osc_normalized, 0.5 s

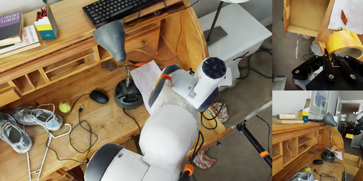R 428 -487 422, 29 -24 -93, 88 46 15, 11. Camera 32 -61 1311, 46 -16 -87, -33 -94 0

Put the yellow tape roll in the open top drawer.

[-0.091, -0.145, -0.352, -0.024, 0.001, -0.129, 1.00]
